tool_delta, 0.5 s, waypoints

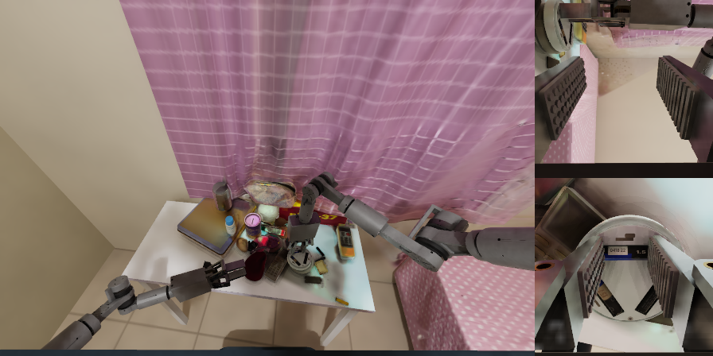R 116 759 416, -1 100 2, 98 0 18, 30. L -81 668 301, 95 0 32, 0 -100 0, 49. Base. Camera 825, 0 68 73, 100 0 0

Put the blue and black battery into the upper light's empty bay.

R483503494500499494550 L500500500500500500499 B500500500
